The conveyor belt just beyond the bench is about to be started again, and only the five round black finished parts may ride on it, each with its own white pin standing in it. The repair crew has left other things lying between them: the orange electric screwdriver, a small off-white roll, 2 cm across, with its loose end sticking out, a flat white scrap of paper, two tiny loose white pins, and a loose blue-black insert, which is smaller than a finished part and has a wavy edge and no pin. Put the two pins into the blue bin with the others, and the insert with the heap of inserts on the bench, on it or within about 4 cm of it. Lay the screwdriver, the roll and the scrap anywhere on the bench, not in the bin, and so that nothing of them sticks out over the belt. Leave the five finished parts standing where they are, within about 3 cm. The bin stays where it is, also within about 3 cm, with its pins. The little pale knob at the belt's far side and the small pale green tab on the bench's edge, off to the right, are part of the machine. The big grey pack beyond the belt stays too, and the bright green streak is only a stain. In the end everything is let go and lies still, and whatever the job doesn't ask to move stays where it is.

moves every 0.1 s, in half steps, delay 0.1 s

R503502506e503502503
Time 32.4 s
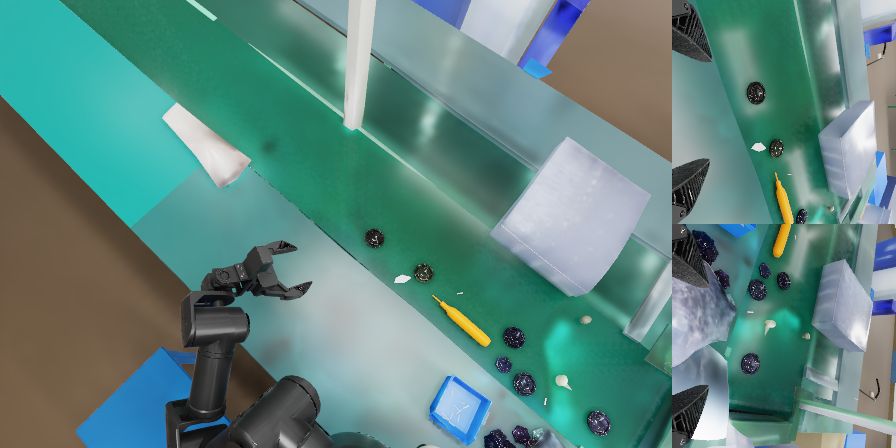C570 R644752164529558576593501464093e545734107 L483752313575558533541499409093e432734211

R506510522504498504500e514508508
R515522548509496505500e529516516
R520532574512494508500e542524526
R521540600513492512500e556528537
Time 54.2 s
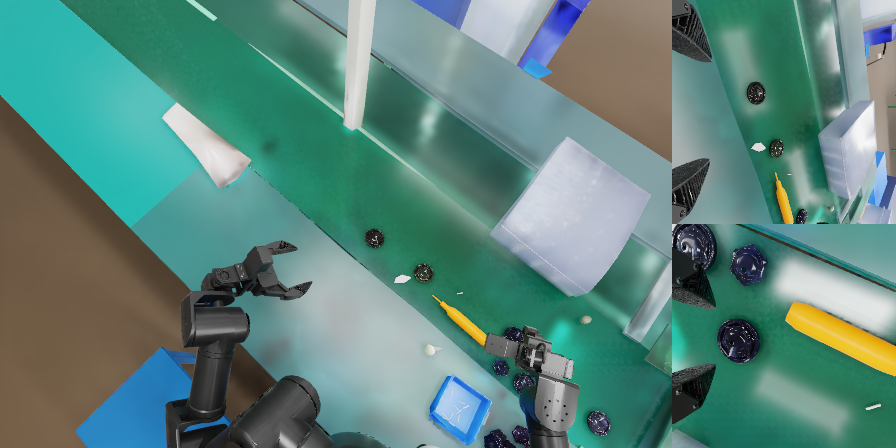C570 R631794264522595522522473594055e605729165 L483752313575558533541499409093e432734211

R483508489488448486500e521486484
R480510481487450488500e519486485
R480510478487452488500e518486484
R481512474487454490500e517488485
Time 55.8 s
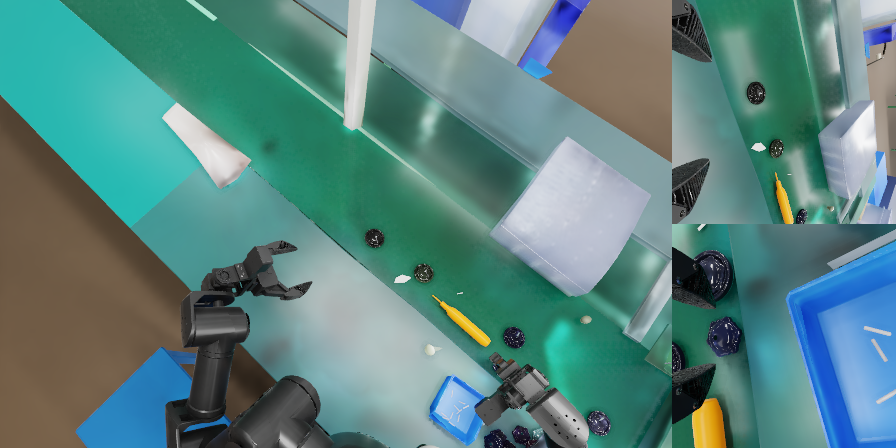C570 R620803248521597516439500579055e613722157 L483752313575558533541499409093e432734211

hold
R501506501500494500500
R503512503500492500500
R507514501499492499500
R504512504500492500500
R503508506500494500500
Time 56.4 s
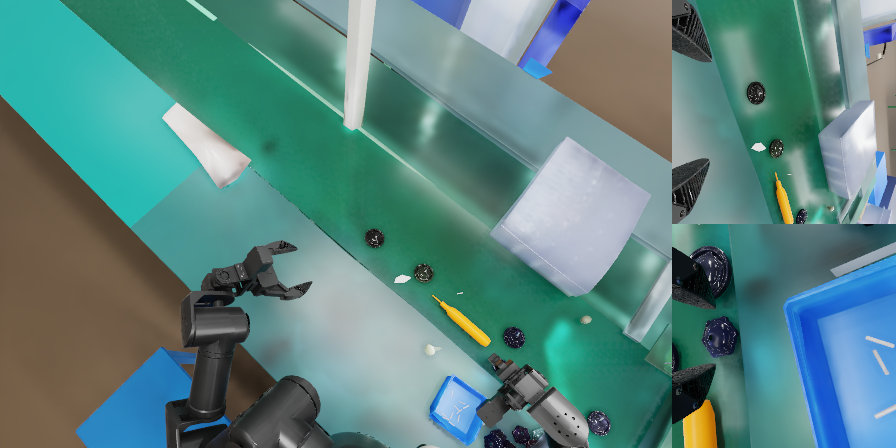C570 R620805248519597517434500576055e614722157 L483752313575558533541499409093e432734211

R504508504
R504508504
R503508503
R503506503
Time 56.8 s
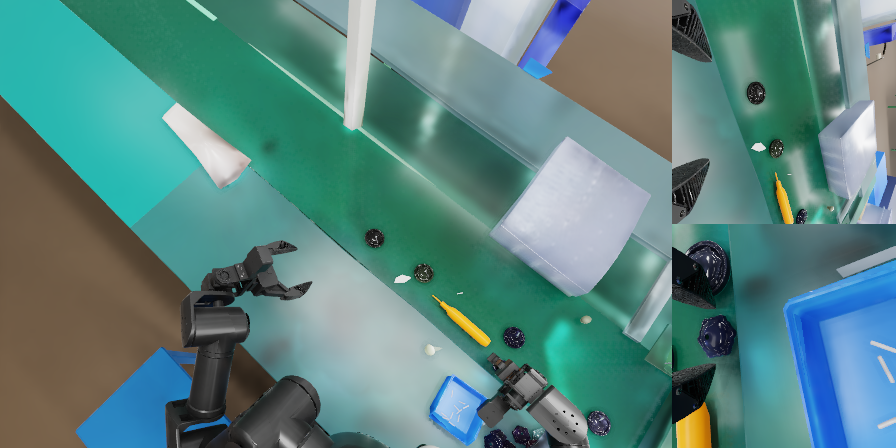C570 R621807248519597517433500574055e614722158 L483752313575558533541499409093e432734211

R502506504
R504506504
R503506503
R503506503
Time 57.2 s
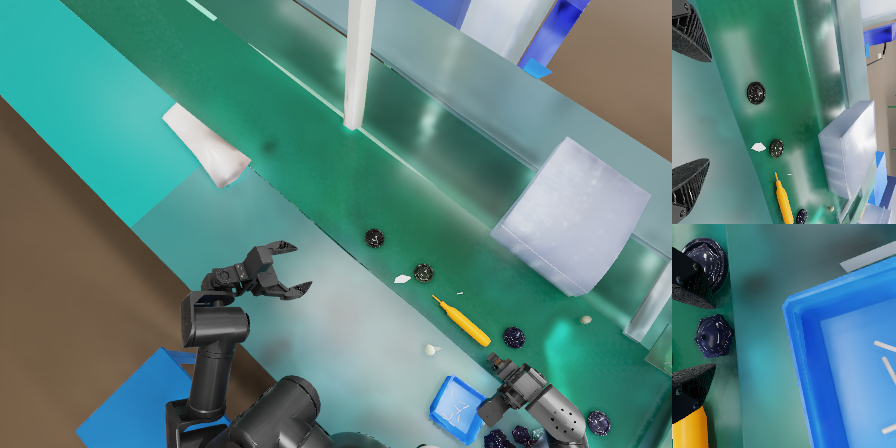C570 R621809248519597517433500574055e613722159 L483752313575558533541499409093e432734211

R502506504
R502506504
R503506503
R503506503
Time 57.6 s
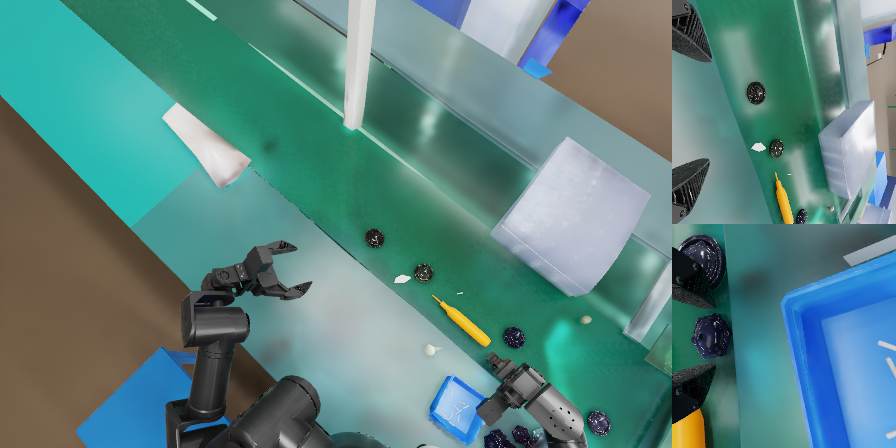C570 R621810249519597518433500574056e613722160 L483752313575558533541499409093e432734211

R503506503
R501506499
R500506497
R500506497
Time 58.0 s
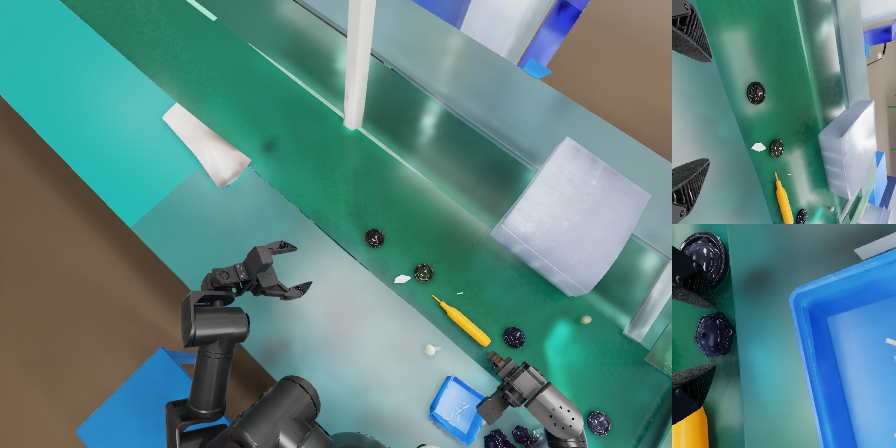C570 R622810250519596518433499574057e613722160 L483752313575558533541499409093e432734211

R500506497
R498506496
R500506494
R498506496
R498506496
R498506496
R498506496
R500506494
R500506494
R498506496
R498500496499500499471
R498496496499500499471
R497498497499500501477
R500500497499500501484
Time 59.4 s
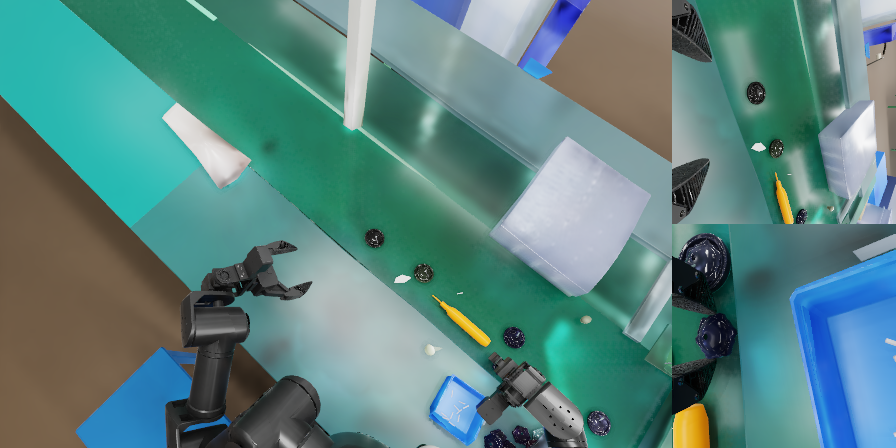C570 R622809250520596518433500574044e613722160 L483752313575558533541499409093e432734211

R501500499500500500484
R501500499500500500484
hold
hold
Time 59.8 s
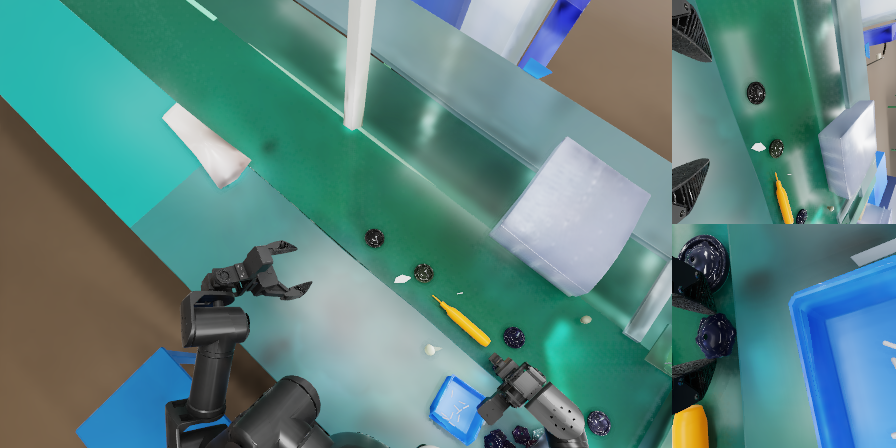C570 R622809249519597517433500574044e613722160 L483752313575558533541499409093e432734211

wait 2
R500488500
R500476500
R503468503
R504466504
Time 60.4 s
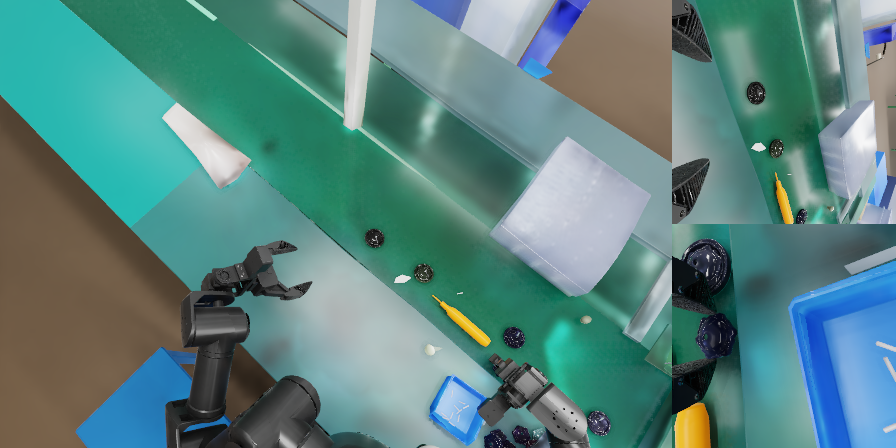C570 R621807249519597517433500574044e614721159 L483752313575558533541499409093e432734211

R503466503
R503466503
R503466503
R504478504
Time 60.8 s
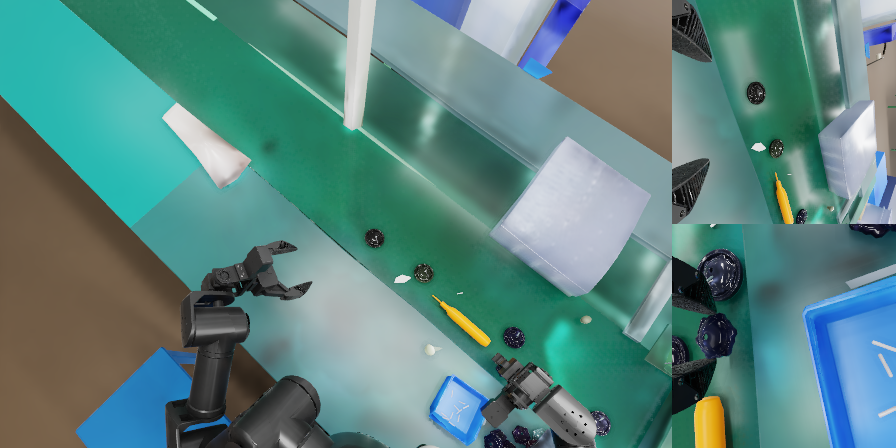C570 R621801249519597517433500574044e615720158 L483752313575558533541499409093e432734211

R504490504
R501496501
R501496501
R501496501
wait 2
R501498499e500500497
R504500493500506497490e498504490
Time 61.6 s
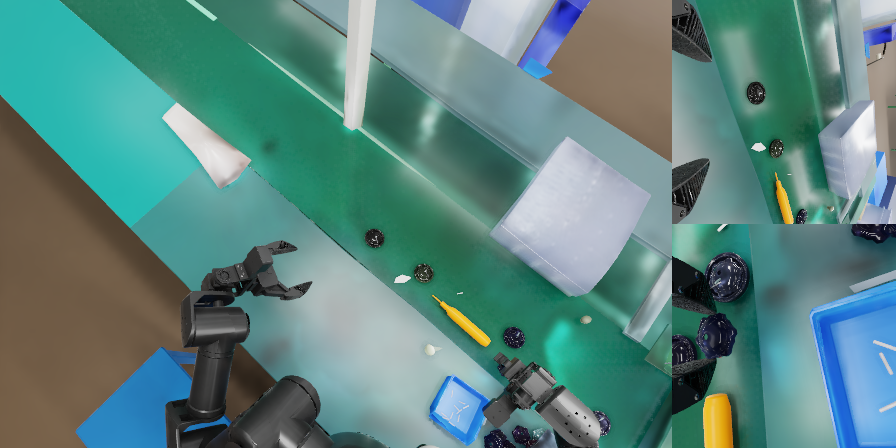C570 R622799249519597517433500574044e615720158 L483752313575558533541499409093e432734211

R508502483501514496490e497508477
R506506470503520494490e495510465
R507504457503526491490e493510455
R503502448501530493490e493512449
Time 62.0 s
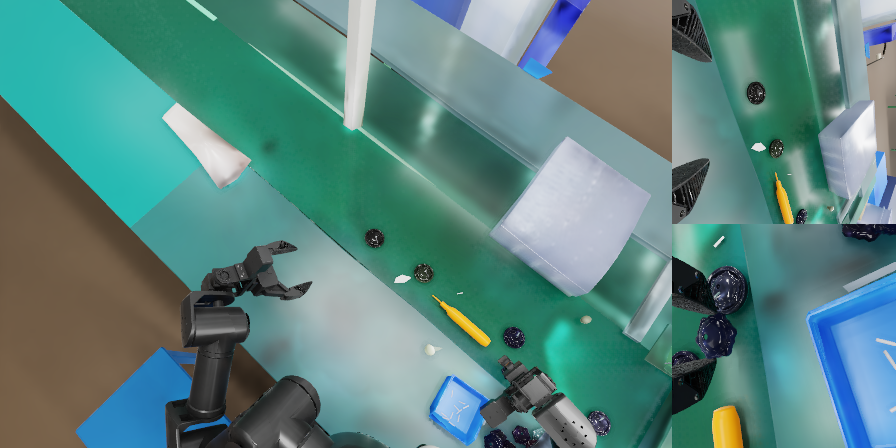C570 R624798246525595517443501582044e615721153 L483752313575558533541499409093e432734211

R497500436503532494490e490510444
R495494429503536494490e489508437
R488490420501538499490e487506435
R478488416503538500490e487502435
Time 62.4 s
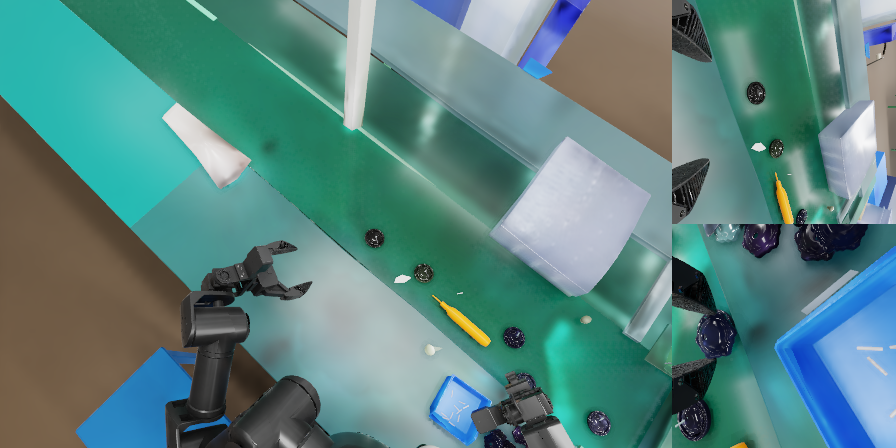C570 R625797233533594511466501594044e613722142 L483752313575558533541499409093e432734211

R474484409501540501490e488496434
R462482406502538504490e487494438
R458480411502536507490e487490441
R454480415500534508490e489488448
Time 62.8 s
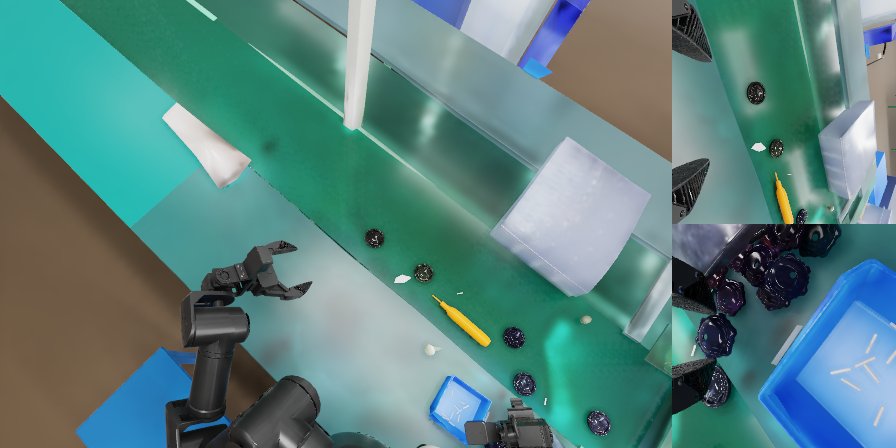C570 R621792215534594502495499600044e611721130 L483752313575558533541499409093e432734211

R456478425500530508490e490488455
R456482433499526510490e492488459
R462484444500520508490e493488466
R471488458502514507490e495490473
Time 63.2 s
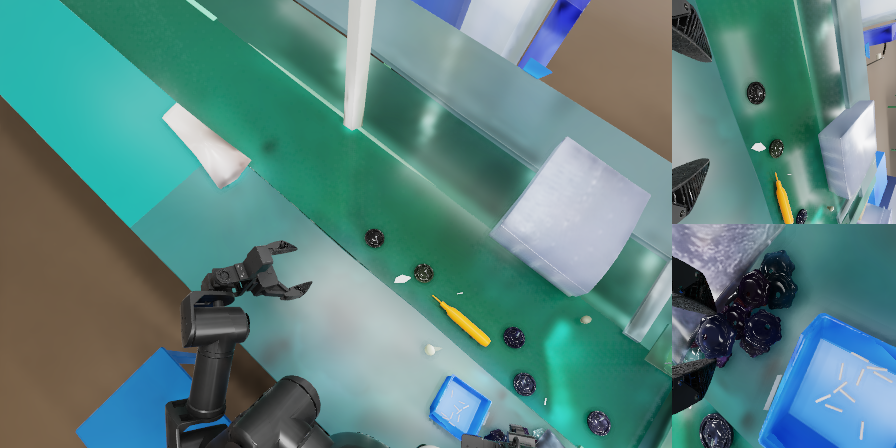C570 R612788200528596496517499599044e610719121 L483752313575558533541499409093e432734211

R481494474500508506490e495494485
R491498489e498500496
R497500497
hold
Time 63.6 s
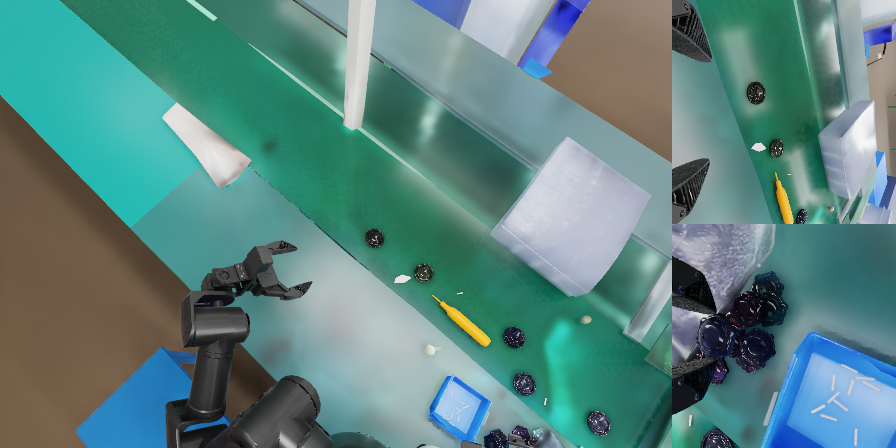C570 R610786196525597495522500598044e609718118 L483752313575558533541499409093e432734211

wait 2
R499508499
R499516499
R499520499
R499520499
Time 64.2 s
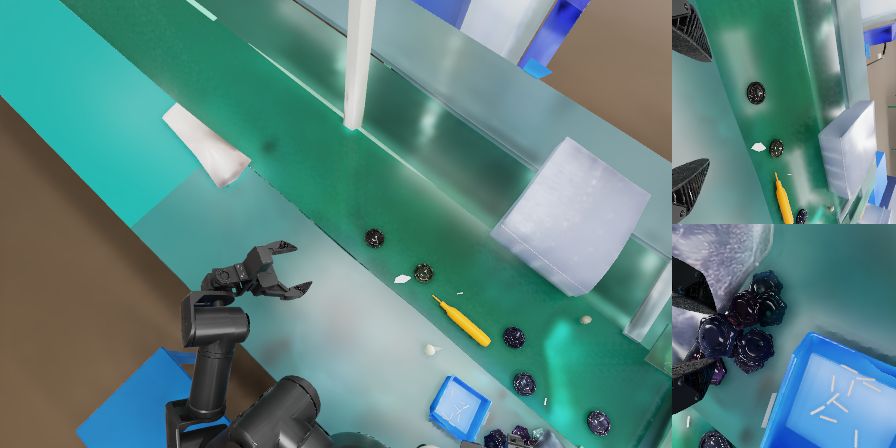C570 R609788196525597495522500598044e609718118 L483752313575558533541499409093e432734211

R499518499
R499516499e509496508
R499514499e512494511
R503510500
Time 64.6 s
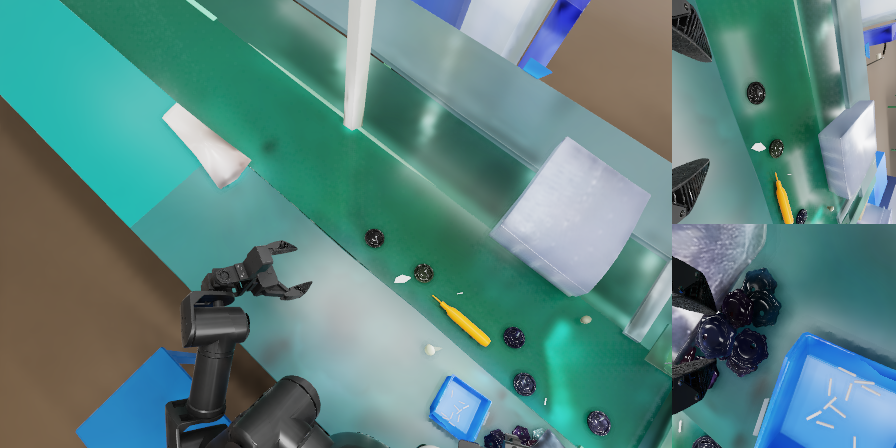C570 R609791196525597495522500597044e609718118 L483752313575558533541499409093e432734211

R501510501
R500510500
R499510501
R500510500
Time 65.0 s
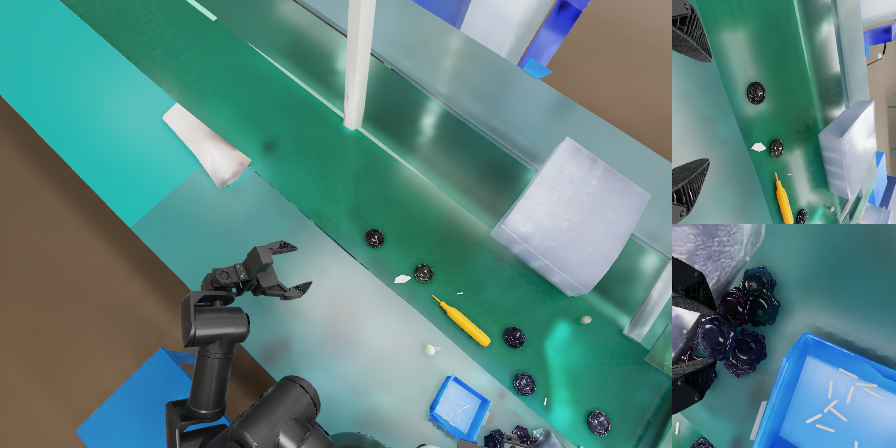C570 R609793196525597495522500598044e610718119 L483752313575558533541499409093e432734211

R500510500e509494508
R499510499e510494510
R503508500
R503508500
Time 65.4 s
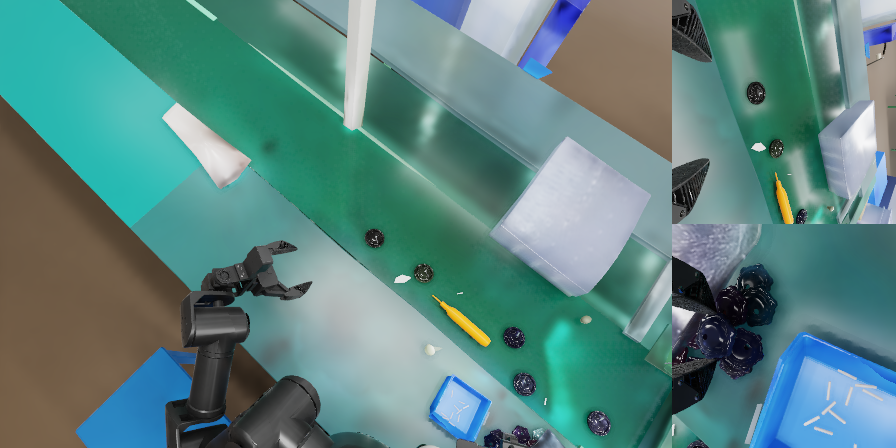C570 R609795196525597495522500598044e611717120 L483752313575558533541499409093e432734211

R501508501
R500508500
R499508501
R500508500e509496508
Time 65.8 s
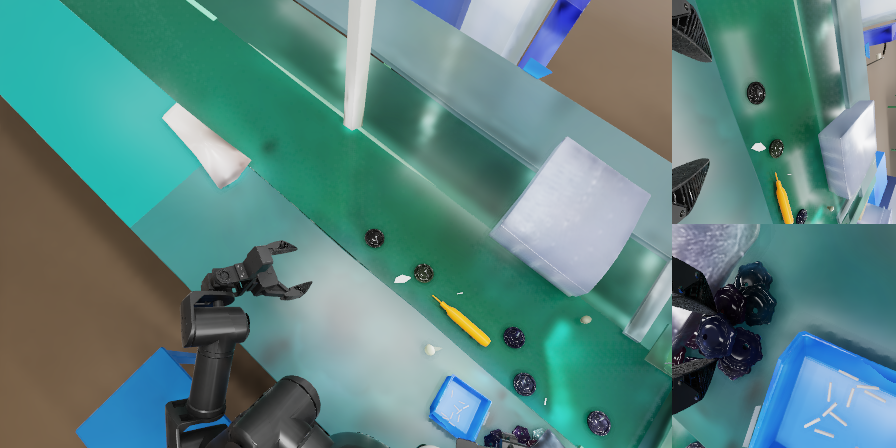C570 R609796196525597495522500597044e611717120 L483752313575558533541499409093e432734211

R500506500e509496508
hold
hold
hold
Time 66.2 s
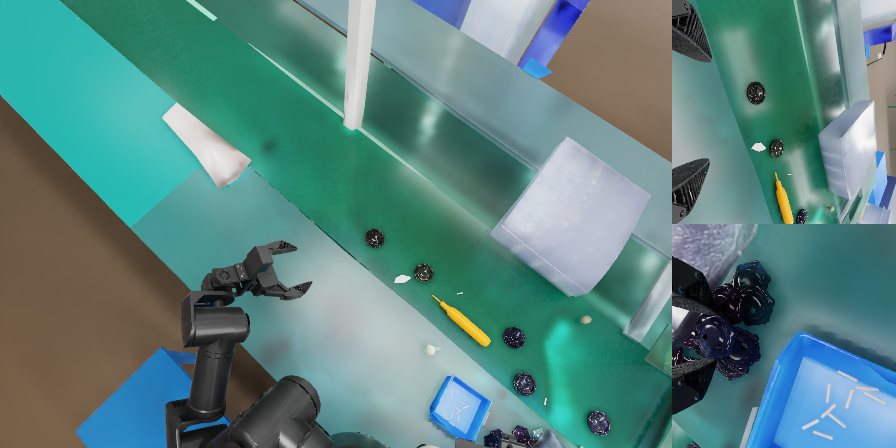C570 R609796196525597495522500598044e611717121 L483752313575558533541499409093e432734211

R500500500499500499514
R500500500499500499510
R499498501500500500508
hold
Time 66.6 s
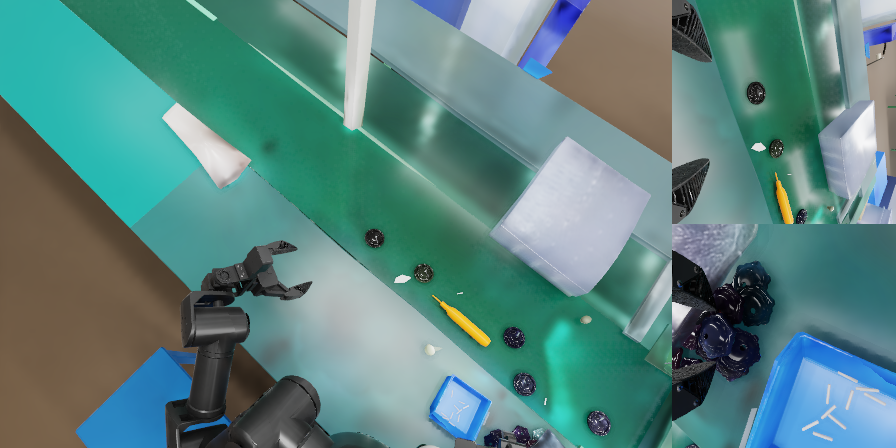C570 R609797196525597494522500598052e611717121 L483752313575558533541499409093e432734211

R501486501
R501474501
R501468501e517482505
R499468501e519480507
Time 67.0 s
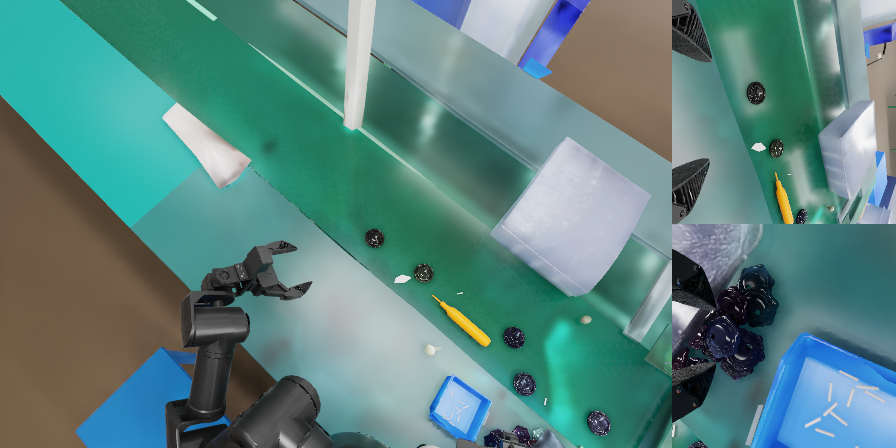C570 R609794196525597494522500597053e612716121 L483752313575558533541499409093e432734211

R499468501
R499478501
R499490501
hold
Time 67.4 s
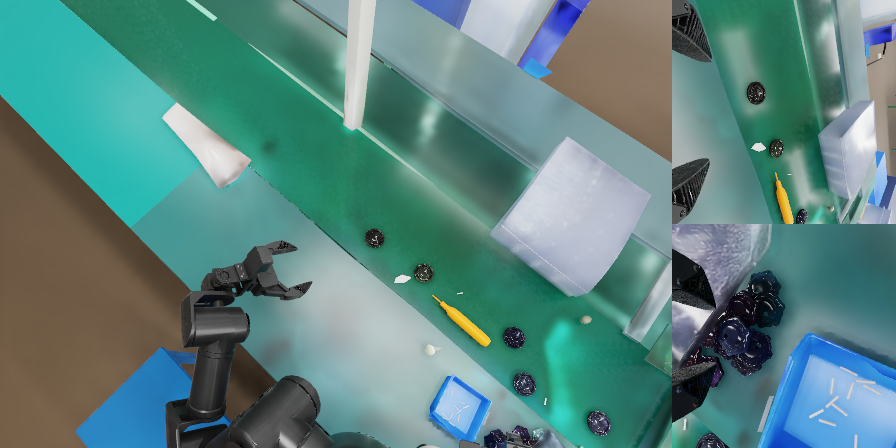C570 R609789196525597494522500598053e615713122 L483752313575558533541499409093e432734211

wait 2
R504498510503504500500e499504504
R521496536510512498500e496514513
R543494568520522497500e489528526
R565488595528534499500e484540537
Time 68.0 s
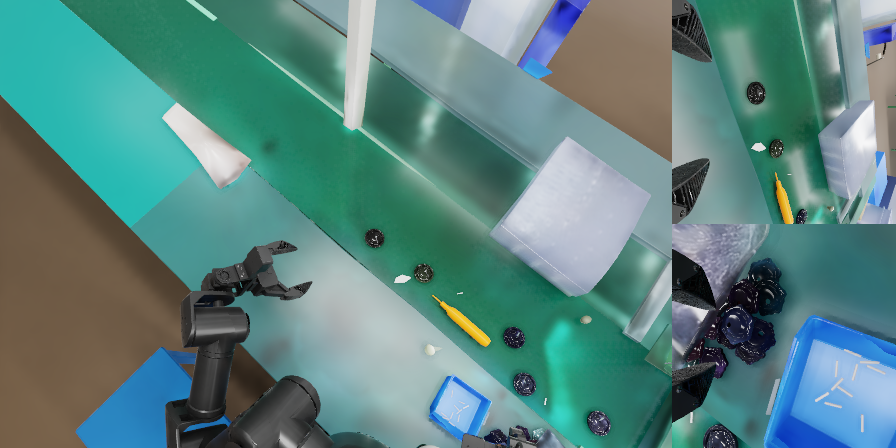C570 R612788201525597497528495596053e614715124 L483752313575558533541499409093e432734211

R580484607534546502500e476550549
R596480608537558505500e469556559
R601484596538566509500e463558565
R605492575539572515500e456554566
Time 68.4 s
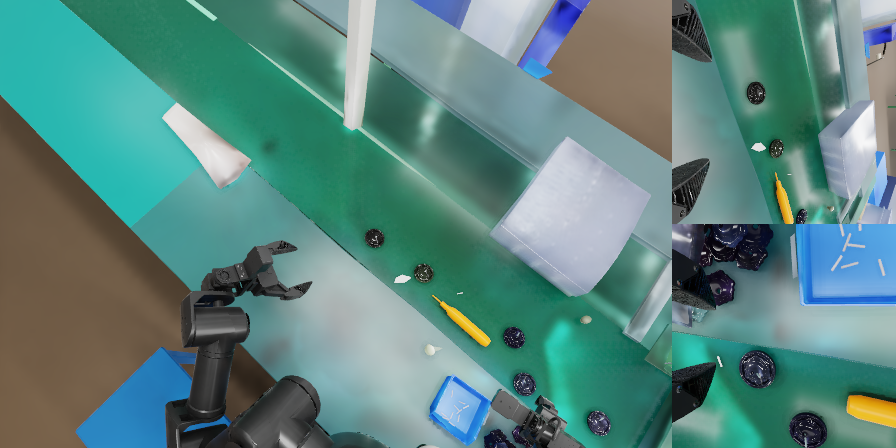C570 R629784223526596513559474577053e609725134 L483752313575558533541499409093e432734211

R599508547534576522500e451552566
R587528516529580528500e446548565
R564550494523578533500e445540561
R536568476518570536500e446534554
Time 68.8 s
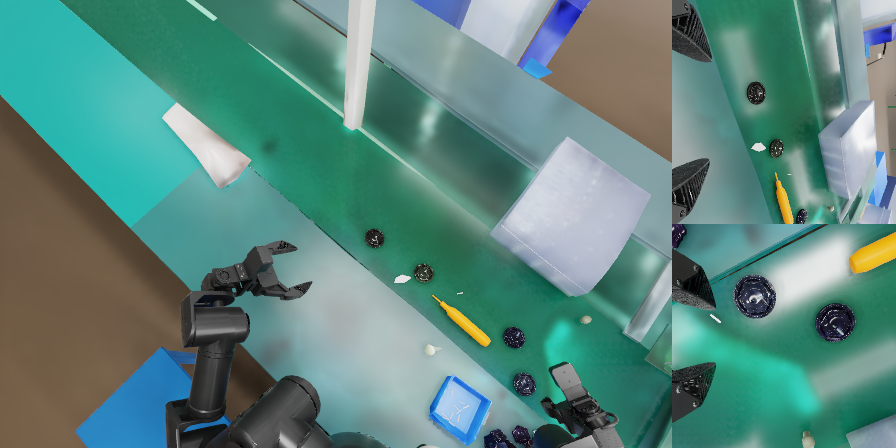C570 R648786232521595523592473527053e599735147 L483752313575558533541499409093e432734211

R512576467512562536500e449528545
R492576465509552534500e454522537
R482564472505538527500e464516526
R483544481500522517500e478508515
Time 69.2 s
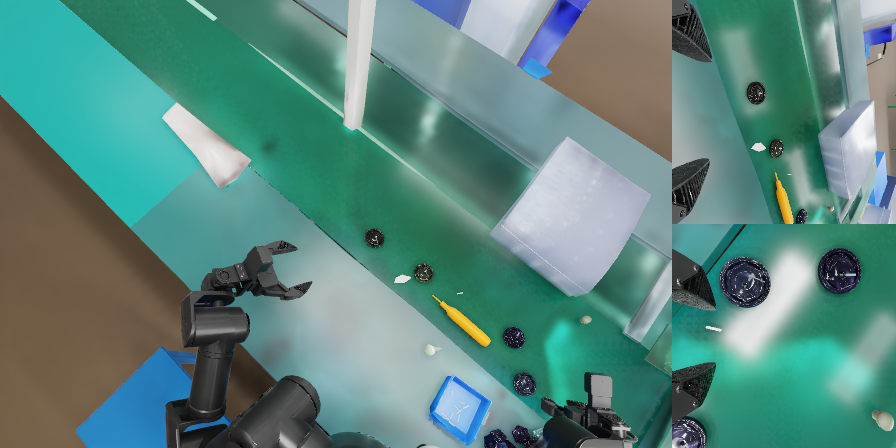C570 R650800226508596526599495486053e590740156 L483752313575558533541499409093e432734211

R491520492500510506500e490504504
R496506496
R497504497
R497504497
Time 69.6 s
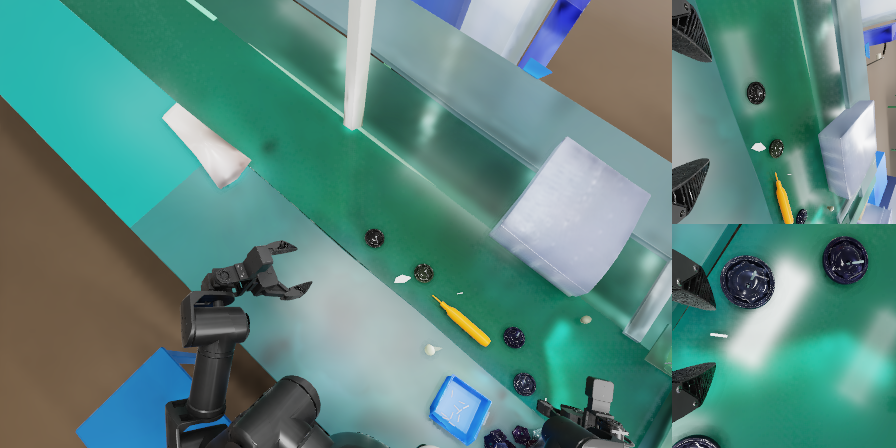C570 R649803225506596526598499479053e588741158 L483752313575558533541499409093e432734211

R497504497
R497504497
hold
hold
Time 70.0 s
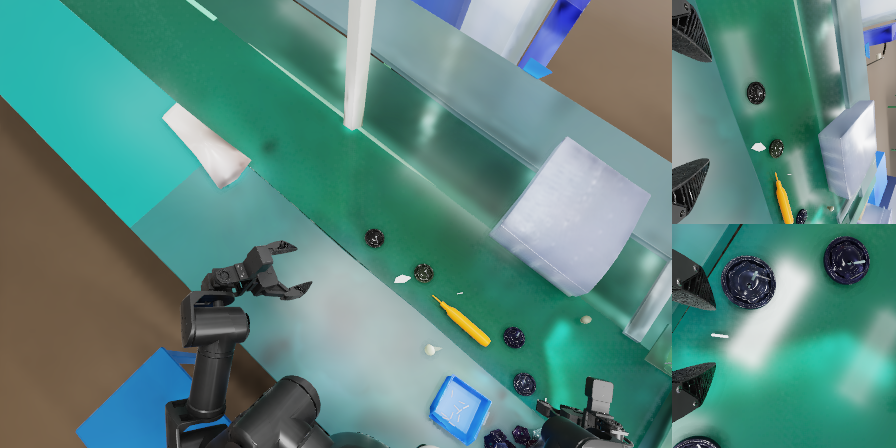C570 R649804225506596526598500479053e588741158 L483752313575558533541499409093e432734211

hold
R499504501499500501464
R500508503500500500464
R500508506501498501472
R500508503501500501490
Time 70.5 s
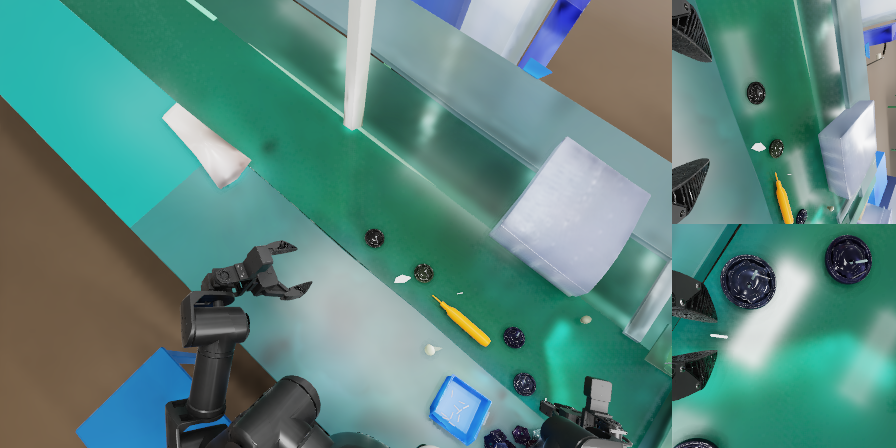C570 R649805225505597526598500479024e588741158 L483752313575558533541499409093e432734211

R501508499
R500508503e507496496
R499510501e511496494
R503506500
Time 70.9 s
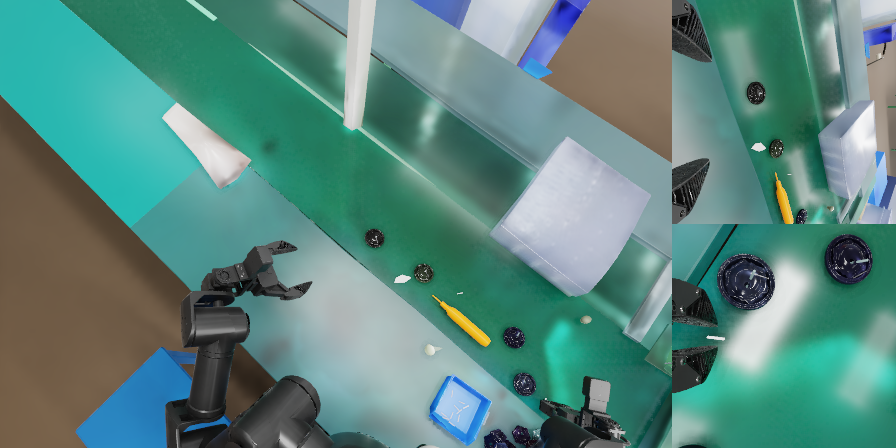C570 R648807225505596526598501479019e588741158 L483752313575558533541499409093e432734211

R503504503
R503504503
R502504504
R504504504
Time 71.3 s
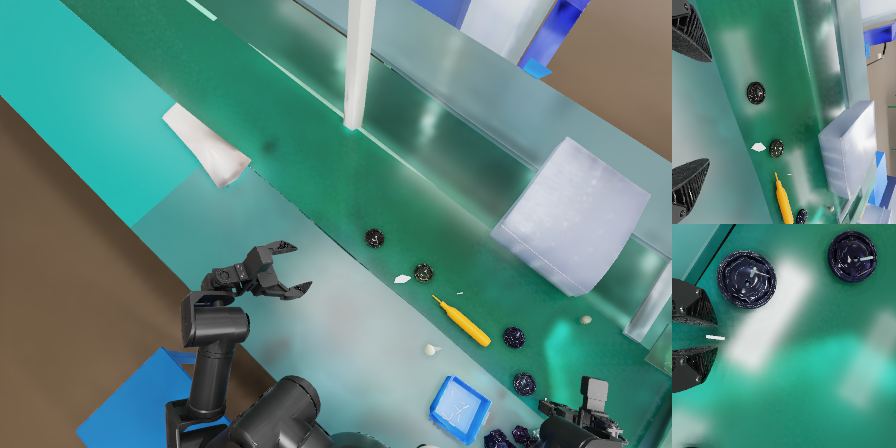C570 R649808225505597526598500479019e588740158 L483752313575558533541499409093e432734211

R502506504
R502506504
R502504504e510496496
Re511496494
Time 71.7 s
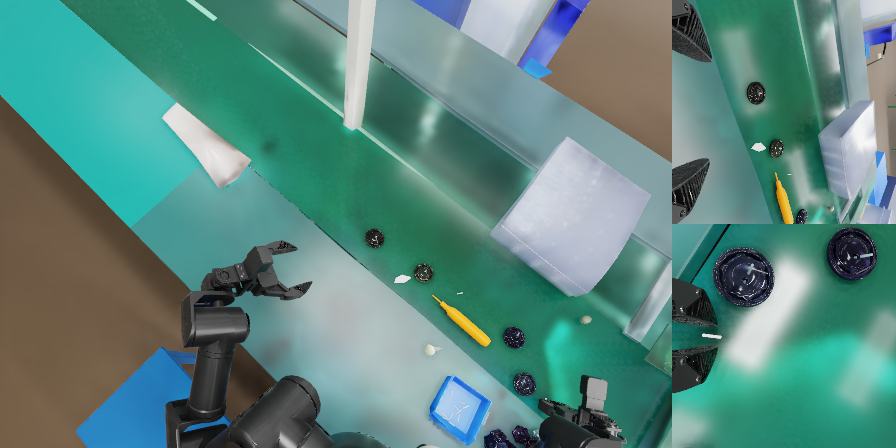C570 R649809226505596526598500479019e588740158 L483752313575558533541499409093e432734211

R497502497
R497502497
R497502497
R499502499
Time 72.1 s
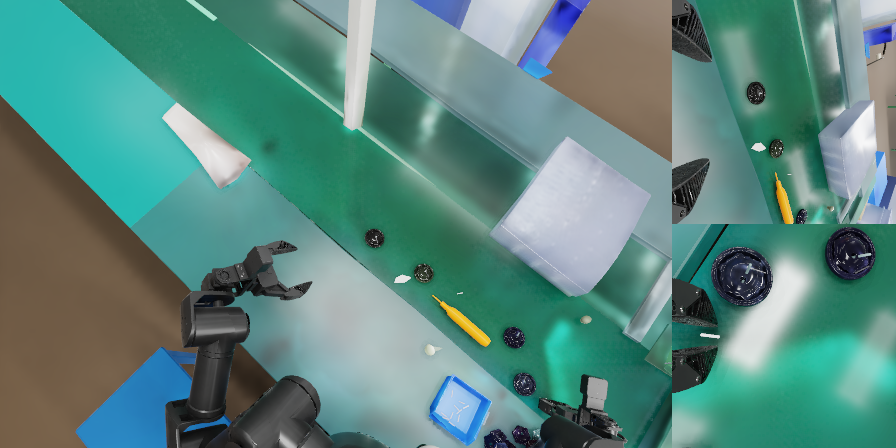C570 R649809226505596526598500479018e589740158 L483752313575558533541499409093e432734211

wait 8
R499502499500498500495
R499502499500498500495
R499502499499500501492
R497502500499500501493
R497502500500500500494
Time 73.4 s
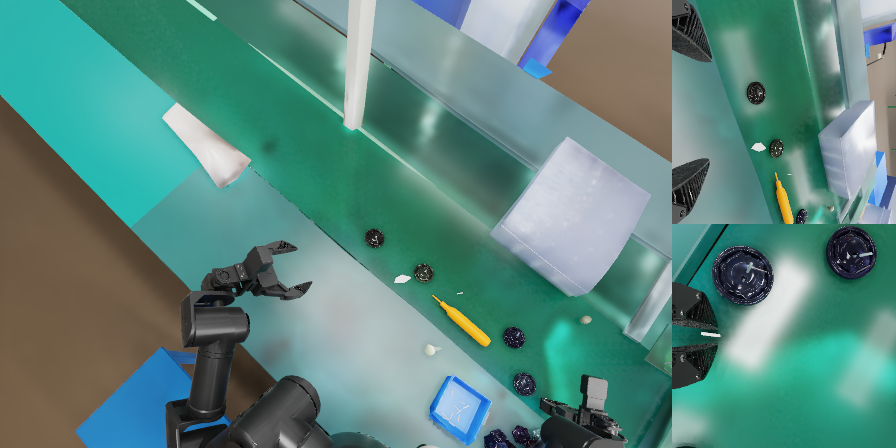C570 R650809226506596526598500479012e590740158 L483752313575558533541499409093e432734211

R497502500500500500495
R497502500500500500495
R496502502500498503495
R496502502
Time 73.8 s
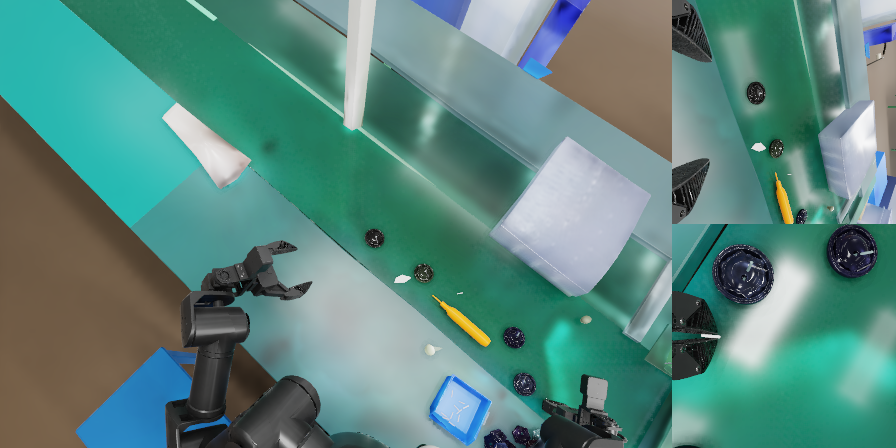C570 R650809226506597526598500479002e590740158 L483752313575558533541499409093e432734211

hold
hold
R497502500500500500506
R497490500
R497478500
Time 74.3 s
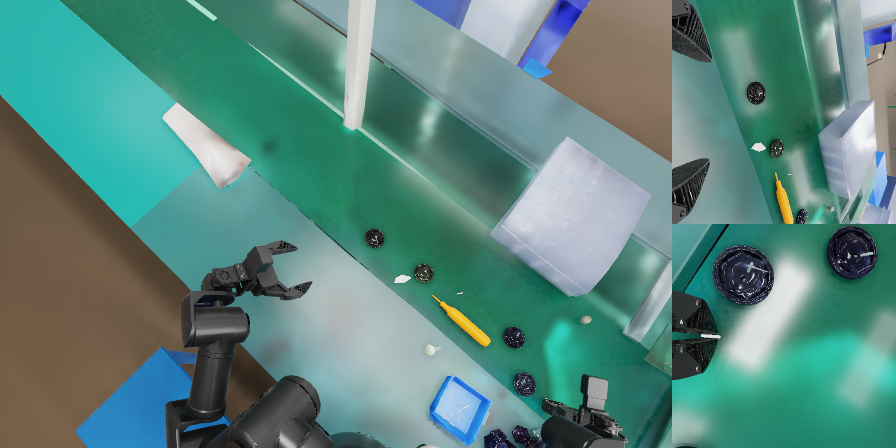C570 R649809226505597525598501479002e590740157 L483752313575558533541499409093e432734211

R504468501
R510462504
R510458507
R510458507
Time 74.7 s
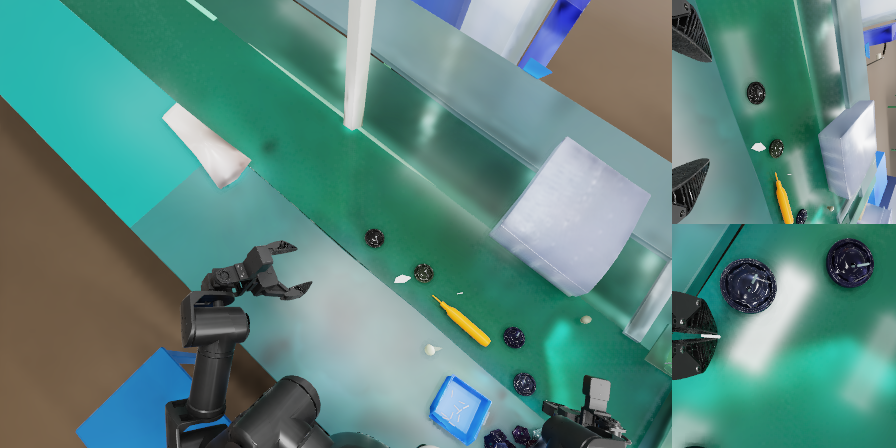C570 R648806225503597525598502479002e591739156 L483752313575558533541499409093e432734211

R513460507
R513472507
R511484505
R507490504
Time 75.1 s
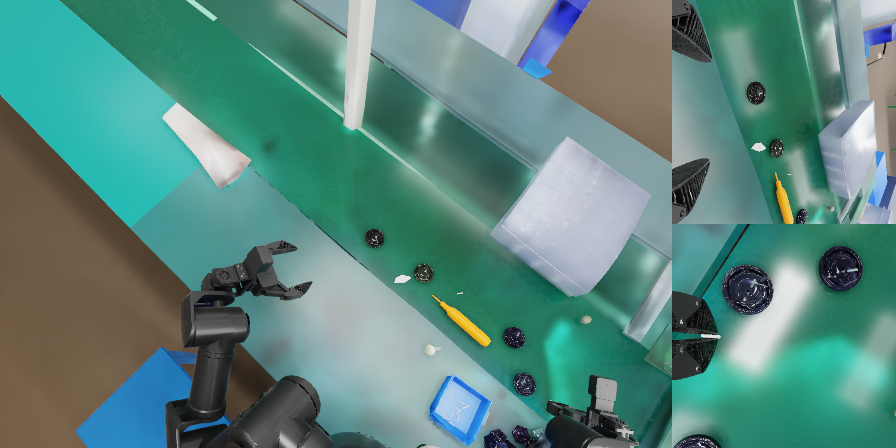C570 R648800225504597525598501479002e594738156 L483752313575558533541499409093e432734211

R507490504
R507492504
R509492503
R507492504
R506494503
R504496501
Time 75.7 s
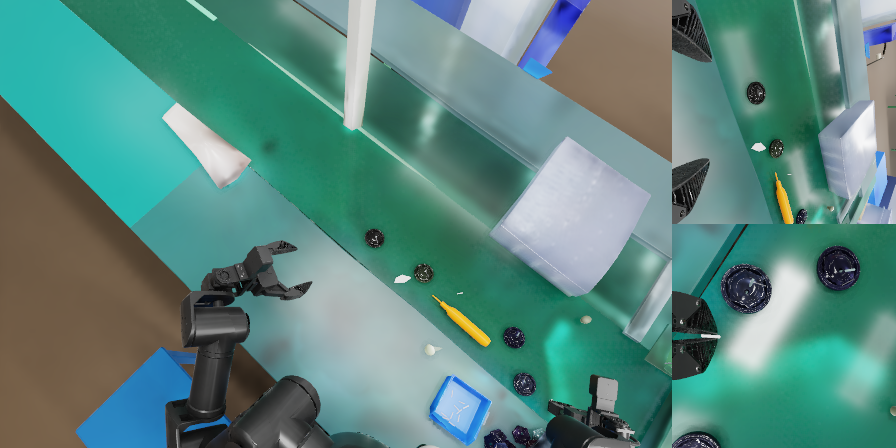C570 R649799226505597525598501480002e594738156 L483752313575558533541499409093e432734211

hold
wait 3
R495494509501494499500e501500499
R482474530503478494500e508496491
R455452556505458491500e518490484
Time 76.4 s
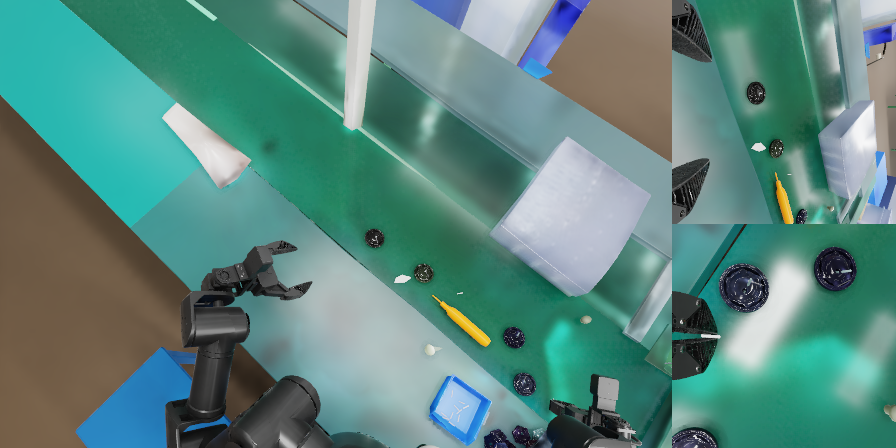C570 R649797227505596526599499483002e595737155 L483752313575558533541499409093e432734211

R421438571507438487500e526486475
R383436565504424487500e530482468
R343448544500414492500e533478465
R316464513494410494500e534476461
